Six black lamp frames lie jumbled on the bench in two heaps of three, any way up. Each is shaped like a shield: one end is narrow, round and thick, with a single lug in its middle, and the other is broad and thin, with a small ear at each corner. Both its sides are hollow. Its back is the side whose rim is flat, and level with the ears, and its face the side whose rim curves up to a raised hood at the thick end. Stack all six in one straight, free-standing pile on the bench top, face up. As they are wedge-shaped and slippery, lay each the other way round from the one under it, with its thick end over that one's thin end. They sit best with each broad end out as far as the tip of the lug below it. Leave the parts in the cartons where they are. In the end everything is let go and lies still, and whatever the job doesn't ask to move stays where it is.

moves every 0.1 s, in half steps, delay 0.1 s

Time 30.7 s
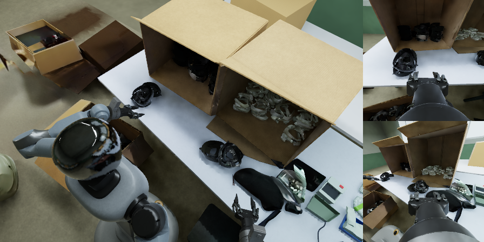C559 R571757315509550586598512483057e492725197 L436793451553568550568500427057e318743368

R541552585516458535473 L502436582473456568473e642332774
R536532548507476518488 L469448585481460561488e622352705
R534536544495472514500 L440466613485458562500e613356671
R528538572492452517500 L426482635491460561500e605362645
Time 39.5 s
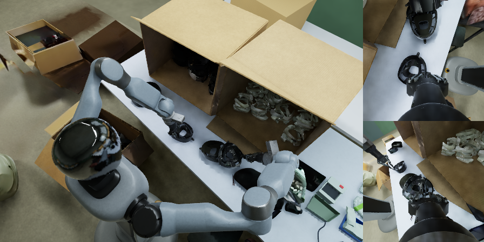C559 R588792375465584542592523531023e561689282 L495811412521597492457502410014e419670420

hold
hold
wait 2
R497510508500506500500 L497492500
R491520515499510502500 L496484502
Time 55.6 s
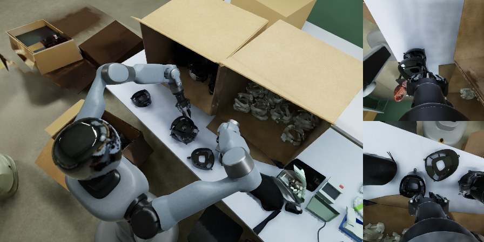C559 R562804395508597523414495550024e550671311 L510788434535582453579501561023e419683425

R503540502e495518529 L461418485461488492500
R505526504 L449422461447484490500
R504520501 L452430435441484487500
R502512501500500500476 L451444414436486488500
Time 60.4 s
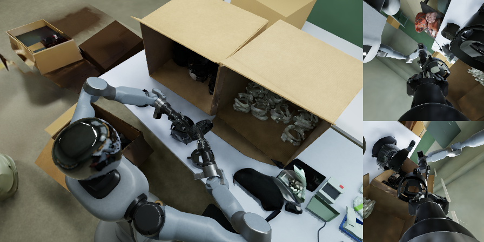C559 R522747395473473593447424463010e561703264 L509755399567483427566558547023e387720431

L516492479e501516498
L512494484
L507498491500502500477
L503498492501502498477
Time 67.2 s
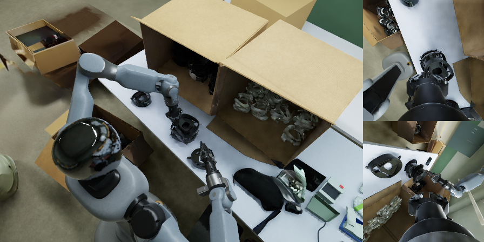C559 R528753377480520596437422503023e538707220 L492781415511598481590499544014e401673425

hold
hold
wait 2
R506498512508504493500 L499492502
R513496523514508488500 L498486503
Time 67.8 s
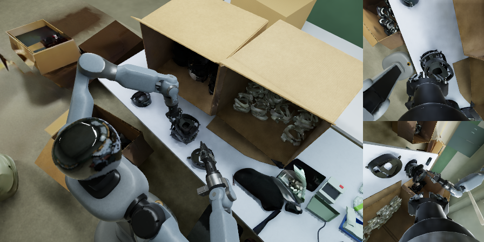C559 R528753377481519597437423503023e540706222 L492781415511598481590499544022e401673425

R520494543532508479500 L497468508
R533490561547508468500 L494454511
R534502567545486464500 L469456537500494500500
R533506569542466462500 L442468562500490500500
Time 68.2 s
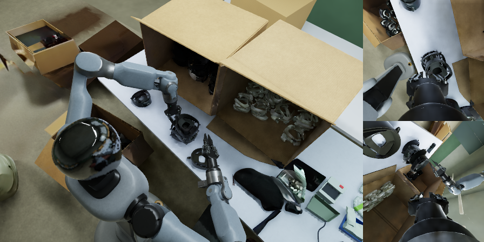C559 R532748389483490598423439480023e553700244 L488774417510598480590500545022e396671424

R541504567532456459500 L414492585500486500500
R529504563520448458500e526532616 L403508589499484502500
R516498558512456461500e514526589 L396518592498480503500
R502498552506466466500 L401520592499480502500
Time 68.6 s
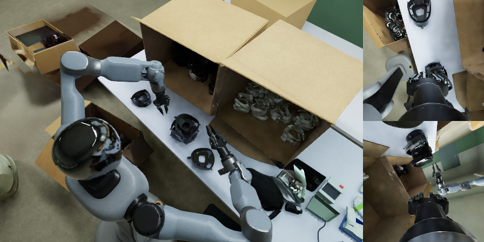C559 R536747400450482585423465447023e561701268 L472774432511598481585501552022e382672424

R487502536502480481500 L401522598499478502500
R490496525502494494500 L400524597499478502500
R494502508 L401526598499478502500
R496502502e500516490 L400528597499478502500
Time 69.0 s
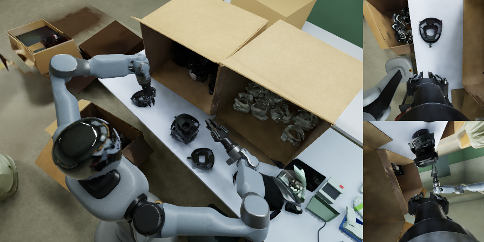C559 R534747406438487578426474437023e562702278 L451780450512597481577503563022e369677424

Re499518484 L400532597499478502500
L397534597498478503500
R498504499 L397538597499480504500
L398540596500482503500
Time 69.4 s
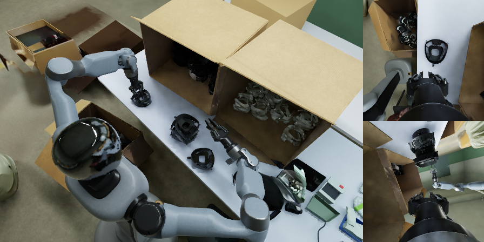C559 R534747407438487578426474437023e562704277 L429788470513597481567506574022e363683424

L429548566502486501500
Re500512487 L458556538502488501500
Re500514487 L489542511
L499524504e516500505
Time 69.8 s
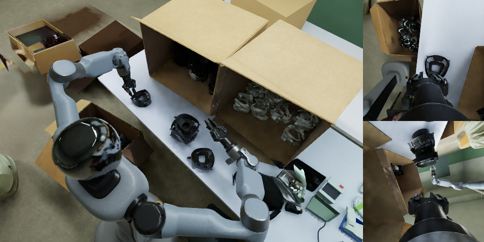C559 R534747407438487577427475437023e562705276 L419797478513597482562507578022e363687425

L505506504e513494503
L501498506
L501496506
L501498506
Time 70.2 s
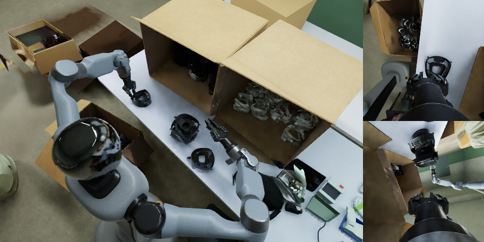C559 R534747407438487577427474437023e562705276 L419799478513597482562507578022e364687425

L501496506
L502498504
hold
hold
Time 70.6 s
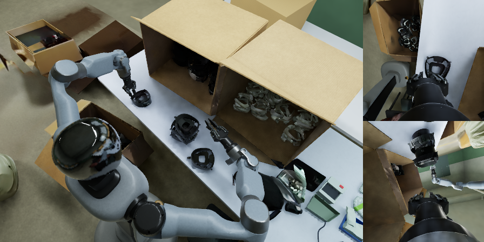C559 R534747407438487577427474437023e562706276 L419799479513598482561506579022e365688425

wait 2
L494512505
L485524509
L485540506
L492550501498502499500
L498548496
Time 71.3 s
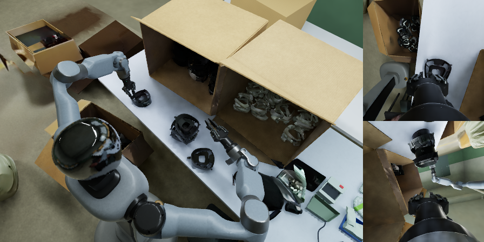C559 R534747407438487577427474437023e562706276 L417805480513597482562506578022e365690426

L501538496
L505524496
L504516495
L502508497500500500478
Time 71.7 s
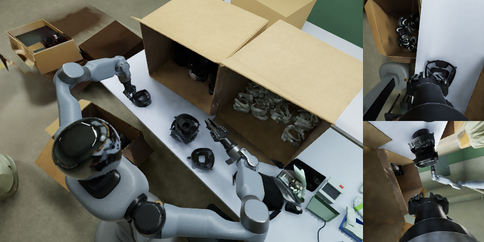C559 R534747407438487577427474437023e562706276 L417812479513597481562507578022e367693427

L503502500500500500478
L503500500500500500487
L501500498500500500491
L501500498500500500491
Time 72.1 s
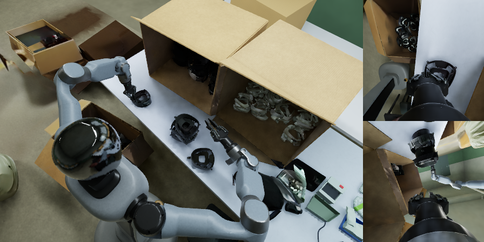C559 R534747407438487577427474437023e562706276 L417812479513597482562506578010e368693427

L501500498500500500491
L501494498
L501486498
L500466497
L499452494
L519434479495496496491
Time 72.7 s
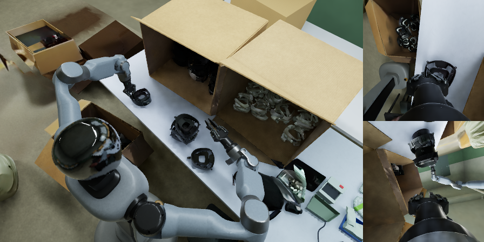C559 R534747407438487577427474437023e562706276 L417807480513597482562506578010e366691426

L537424463492492494491
L567416440487488487491
L586414422483486482491
L590418413479484481491
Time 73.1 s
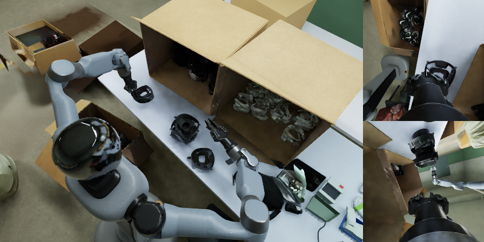C559 R534747407438487577427474437023e562706276 L426792472521595477555508583010e361686424

L591422411476484482491
L591426411472484484491
L590428410469486484491
L589430412468486486491
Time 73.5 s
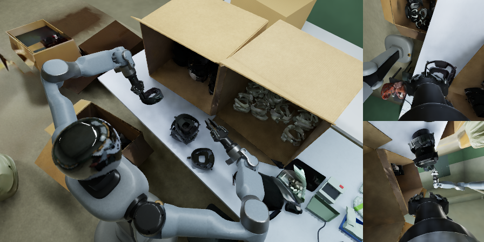C559 R534747407438487577427474437023e562706276 L445776455536586464545518588010e358684422

L591430411465488486491
L590432410463490489491
L588434409460492489491
L588434409459494491491
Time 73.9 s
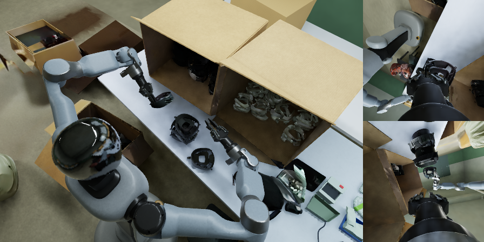C559 R534747407438487577427474437023e562706276 L464761438549570448538536585010e361683423

L587436411459496494491
L588438409461500495491
L588438409462500496491
L588442409464502497491
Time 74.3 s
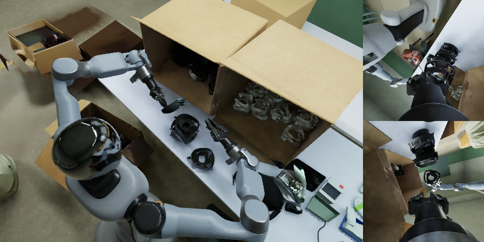C559 R534747407438487577427474437023e562706276 L483747421554550432537558573009e369684426

L588442406467502497491
L571466418476504499491
L549486430483504499491e544494506
L528502454490502500491e530488500
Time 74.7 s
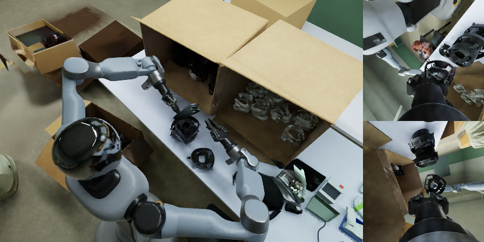C559 R534747407438487577427474437023e562706276 L500737404555532423539572558009e380685428

L513508470
L505504486
L500500490
L498500493
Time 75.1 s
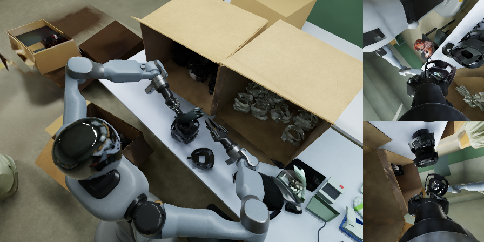C559 R534747407438487577427474437023e562706276 L502738401554532422539573557009e383684429

L499500494
L499500494
L499498494
L498500496
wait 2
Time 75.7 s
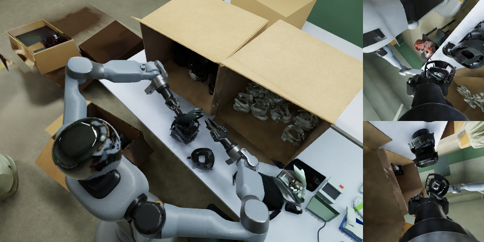C559 R534747407438487577427474437023e562706276 L502738400554532422539573557009e383684429

hold
R489508504498502499500
R479516507
R467510517497500498500
R464506530
R466496531
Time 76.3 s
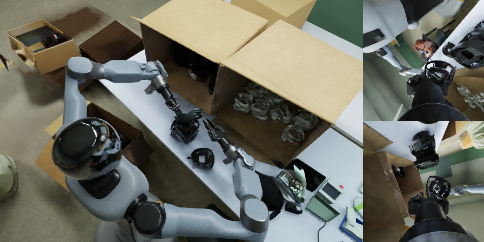C559 R529750410439490579425474439023e562706277 L502738400554532422539573557009e383684429

R475494526
R483494519
R485494513e499510504
R491496508501498498477e500510500
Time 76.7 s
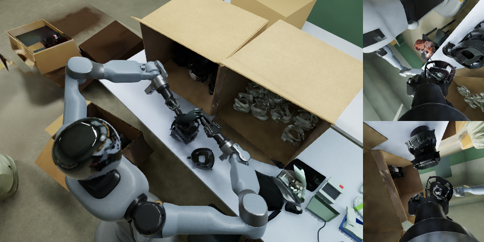C559 R526749414439490579425474439023e562706281 L502738400554532422539573557009e383684429

R496498502500500500477
R500500500500500500486
R500500500500500500491
R499500502500500500491
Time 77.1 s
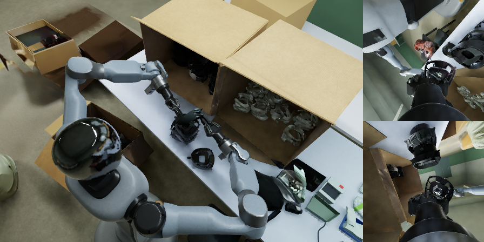C559 R525749415439490578425475438010e562707280 L502738400554532422539573557009e383684429

R499500502500500500491
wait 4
L500500500500500500514
L500500500500500500514
L500500500500500500512
hold
hold
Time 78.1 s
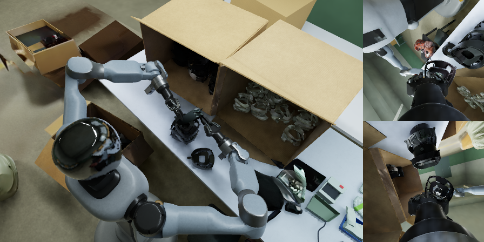C559 R525749415439490578425475438010e562707281 L502738400554532422539573557022e383684429

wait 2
L496496505
L491494511
R505502494 L482490529
R510504487 L476488544e495480494
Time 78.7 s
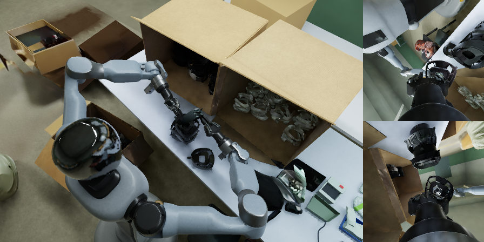C559 R525749415439490578425475438010e562706280 L500737400553531421540573556022e382683428

R510510477488508506491 L468486574517490508500e478460486
R508516471476518512491 L461486589530486513500
R483508477463526522491 L458478604542480515500
R461500488454532527491 L454488611549474518500
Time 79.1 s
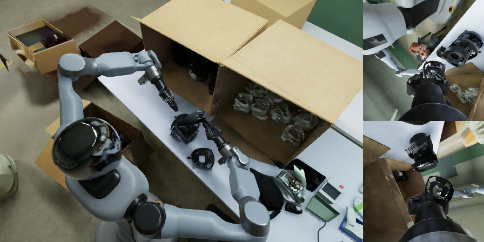C559 R528752411448498585421463451010e562704272 L493735414555545430531566568022e376676425

R447494490451532528491 L455486604551468516500e434434451
R447492490452532526491 L456492593551466516500e438436447
R451492492454532527491 L453494590548462517500
R451490495454530527491 L455492587544460511500
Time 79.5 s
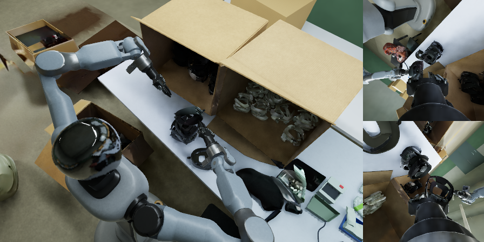C559 R523754410471523593424436492010e560697261 L484734437560573467504538592022e364665416

R454492497452530526491 L459496572534468509500
R457490500453532524491 L465498559525474507500e474470465
R457492500453532524491 L477500540515482504500e491470473
R463492502453532524491 L487498520509492502500
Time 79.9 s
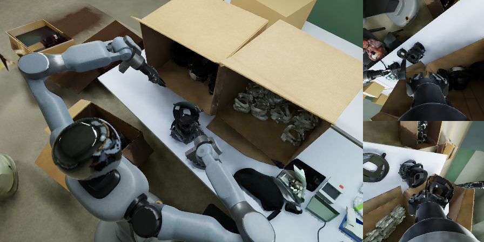C559 R516755409487552584443427537010e560690267 L477733452560580499481516597022e355660409

R469492504452532523491 L493502509
R475492506452534523491 L499500504e515468484
R478494508454536523491 Le523458480
R478496508453536524491
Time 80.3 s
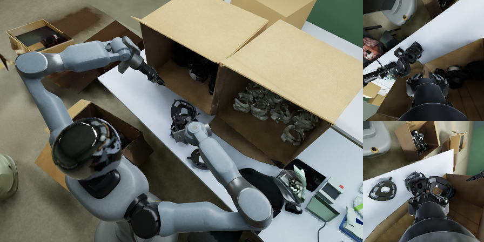C559 R509756408493579561470440574010e559681285 L476733453560580502479514597022e356656406

R478500508450536525491 L498500503
R482500514452538523491 Le522466482
R484508511453538524491 Le531454473
R485518509452538526491 L496498505
